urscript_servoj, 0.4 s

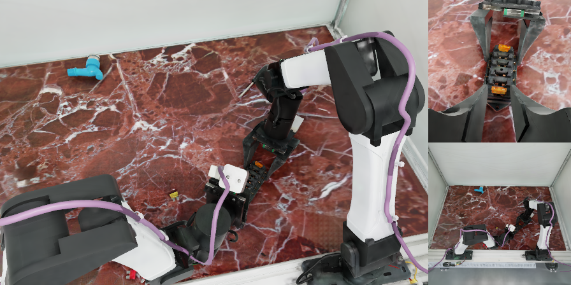R joints 9 118 71 -56 -17 52, 266 -184 10, -26 25 -93, 70 72 0, 53. L joints -77 120 42 65 -37 -11, 202 -122 53, 77 -62 -17, -62 -78 6, 29. Camera -118 -3 724, 55 -11 -83, -19 -98 0
servoj([0.1627, 2.0543, 1.2375, -0.9768, -0.2962, 0.9042]) # right
rq_move(106) # right
servoj([-1.3408, 2.0965, 0.7345, 1.1428, -0.6511, -0.1886]) # left
rq_move(174) # left

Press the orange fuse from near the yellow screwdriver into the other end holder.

servoj([0.1626, 2.0910, 1.2208, -0.8972, -0.1929, 0.9066]) # right
rq_move(223) # right
servoj([-1.3398, 2.0987, 0.7293, 1.2080, -0.6507, -0.1845]) # left
rq_move(171) # left
